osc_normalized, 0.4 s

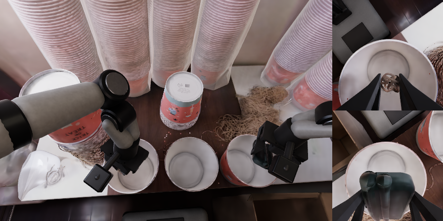R 320 -262 214, -22 15 -96, 57 82 0, 54. L 317 124 179, -32 24 -92, 58 82 1, 22. Camera 223 28 693, 46 -6 -88, -7 -100 4

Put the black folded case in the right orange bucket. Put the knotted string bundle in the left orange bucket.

[-0.018, 0.011, -0.247, 0.012, -0.006, 0.009, 0.03, -0.007, 0.001, -0.227, 0.011, 0.010, 0.004, 0.62]
